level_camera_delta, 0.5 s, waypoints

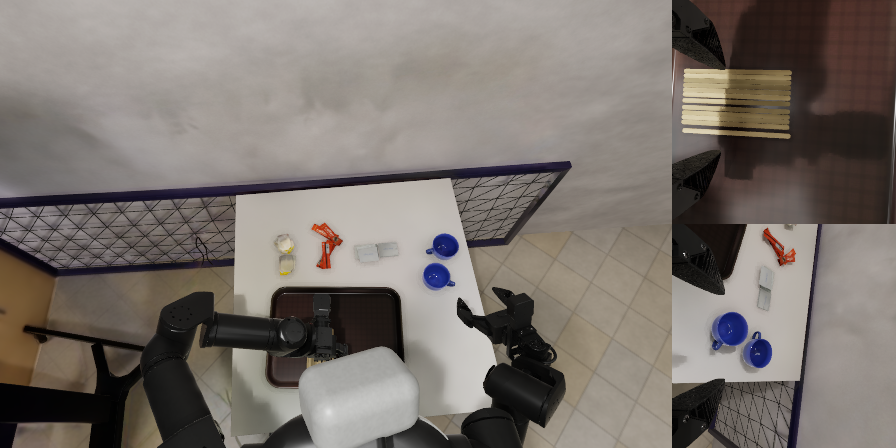R 358 1071 319, -22 59 78, 96 -1 28, 92. L -51 1295 193, 0 100 0, 100 0 0, 88. Camera 1316, -1 90 44, 100 1 0

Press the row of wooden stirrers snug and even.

L490508508500499500504
